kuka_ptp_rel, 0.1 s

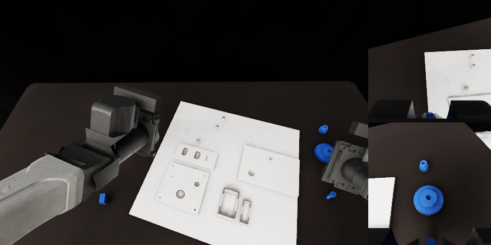R joints -22 102 56 1 0 0, 398 -411 29, 65 -27 -71, -38 -93 0, 36. L joints -23 110 72 4 1 0, 477 45 85, 76 -34 -56, -40 -92 2, 11. Camera 175 -36 559, 59 0 -80, 0 -100 -1

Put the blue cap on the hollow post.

R: GRIP(35.5)
L: PTP_REL {A1 -0.92, A2 0.92, A3 0.95, A4 0.39, A5 0.08, A6 -0.06}
L: GRIP(0.0)
